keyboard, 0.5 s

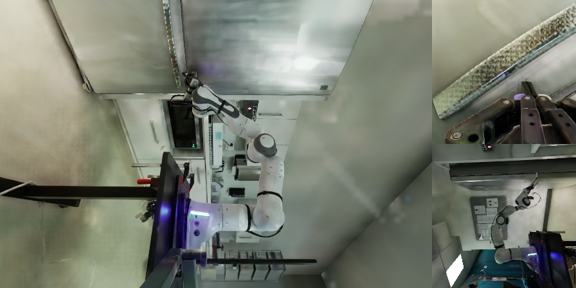R 311 198 -1125, 66 66 -36, 74 -49 45, 0. Camera 131, -11 0 -99, 0 -100 0

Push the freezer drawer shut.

> a23 r26 w38 i2 q2 j4 z44
